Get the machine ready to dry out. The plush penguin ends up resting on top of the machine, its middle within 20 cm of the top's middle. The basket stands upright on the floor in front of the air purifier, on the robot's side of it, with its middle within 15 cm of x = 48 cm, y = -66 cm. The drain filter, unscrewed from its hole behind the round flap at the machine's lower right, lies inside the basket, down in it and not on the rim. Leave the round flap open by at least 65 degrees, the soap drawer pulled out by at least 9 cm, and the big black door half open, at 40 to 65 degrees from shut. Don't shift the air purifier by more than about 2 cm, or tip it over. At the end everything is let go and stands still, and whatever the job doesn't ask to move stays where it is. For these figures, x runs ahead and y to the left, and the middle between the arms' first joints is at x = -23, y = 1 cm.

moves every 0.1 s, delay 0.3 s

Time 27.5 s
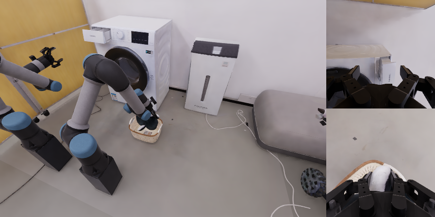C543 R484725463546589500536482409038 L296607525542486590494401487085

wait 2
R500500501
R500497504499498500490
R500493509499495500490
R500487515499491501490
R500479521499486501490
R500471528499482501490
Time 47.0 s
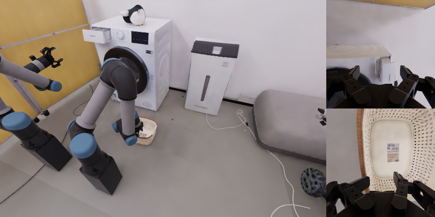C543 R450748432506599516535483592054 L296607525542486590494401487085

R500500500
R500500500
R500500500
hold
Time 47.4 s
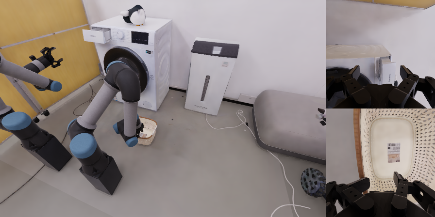C543 R450752433506599516535483592054 L296607525542486590494401487085

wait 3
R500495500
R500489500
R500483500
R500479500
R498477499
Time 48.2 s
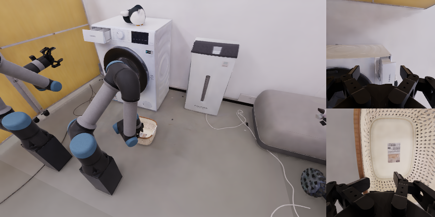C543 R450751433506599516534483592054 L296607525542486590494401487085

R496476498
R495475497
R495480498
R491486496
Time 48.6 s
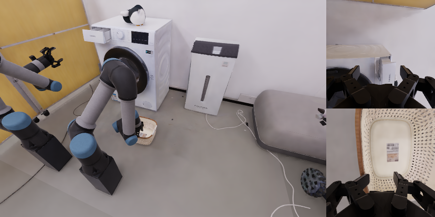C543 R450747433506599516534483592054 L296607525542486590494401487085

R488492494
R485496493
R484498492
R484499492
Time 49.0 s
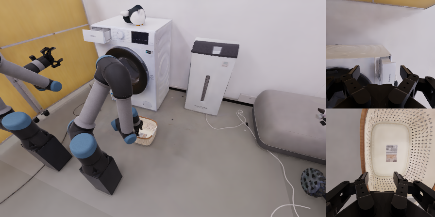C543 R449742432506599516534483592054 L296607525542486590494401487085

R485499492
R488500494
R488500494
R489501495
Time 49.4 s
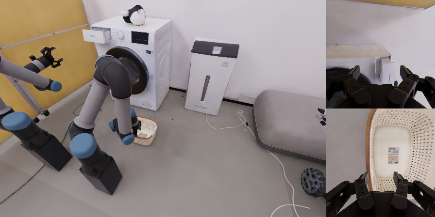C543 R446742430506599516535483592054 L296607525542486590494401487085

R489501495
R490501495
R490501495
R491501496
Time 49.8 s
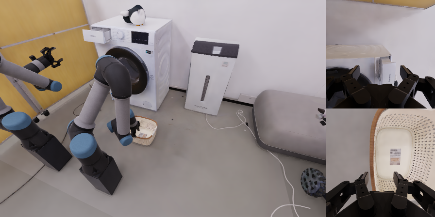C543 R444742429506599516534483592054 L296607525542486590494401487085

R491501496
R492501496
R492501497
R493501497
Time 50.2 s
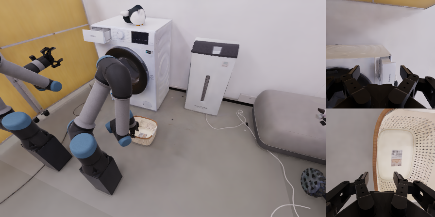C543 R442742427506599516534483592054 L296607525542486590494401487085

R493501497
R494501497
R494501497
R494501498
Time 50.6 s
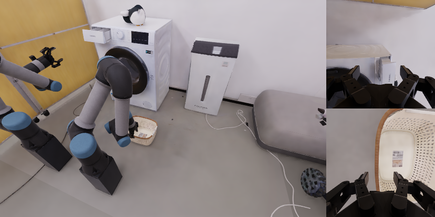C543 R440742427506599516534483592054 L296607525542486590494401487085

R494501498
R494501498
R494500498
R494500498
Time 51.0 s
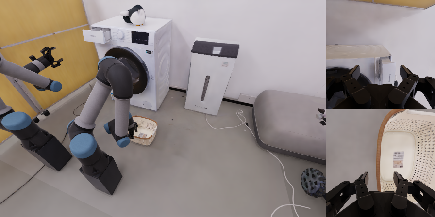C543 R439742426506599516534483592054 L296607525542486590494401487085

R494500497
R494501497
R495501498
R496501499
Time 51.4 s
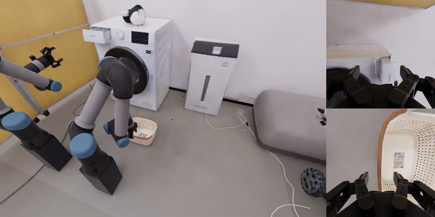C543 R439742426506599516534483592054 L296607525542486590494401487085

R497500499
R498500499
R498500499
hold
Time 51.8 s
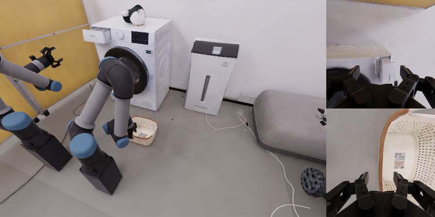C543 R438743425506599516534483592054 L296607525542486590494401487085

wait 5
R501506501
R501512502
R501515503
R502519504
R502521504
R502521504
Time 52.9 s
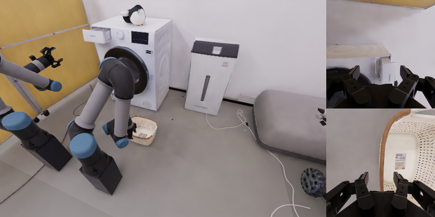C543 R437744425506599516534483593054 L296607525542486590494401487085

R502521505501501500500
R502521505
R502521505
R502516504
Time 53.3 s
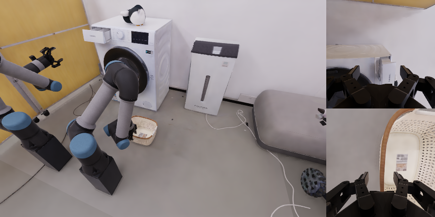C543 R437748426506599516534483593054 L296607525542486590494401487085

R502511503
R502506502
R501503502
R501501501500501500460
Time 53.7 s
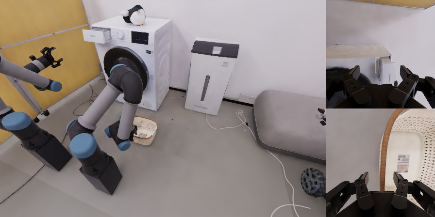C543 R437753427506599516534483592054 L296607525542486590494401487085

R501500501500501500460
R500499501500500501460
R500499500
R500499500500500500460
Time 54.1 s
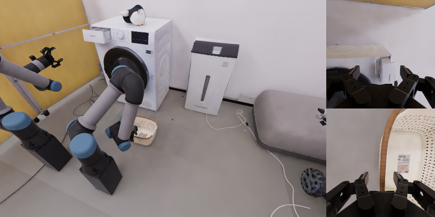C543 R438755427506598516535483592054 L296607525542486590494401487085

R501498500500500500469
R501498500500500500483
R501499500500500500486
R501499499500500500492
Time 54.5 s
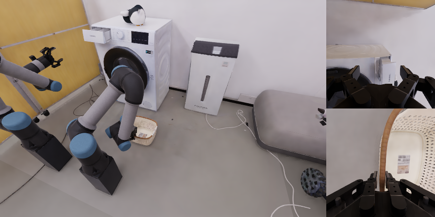C543 R437755427505599516535483592015 L296607525542486590494401487085

R500500499500500500494
R500500499500500500494
R500500500500500500494
hold
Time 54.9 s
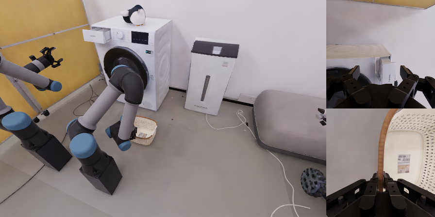C543 R438754427505599516535483592006 L296607525542486590494401487085

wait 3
R500494500
R500488500
R500486500
R502483501
R504481501
R505479501
R506478502
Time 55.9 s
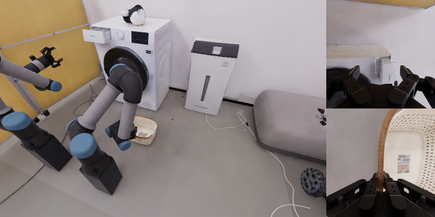C543 R438752427506599516535483592006 L296607525542486590494401487085

R507478502
R505483501
R503489501
R502494500
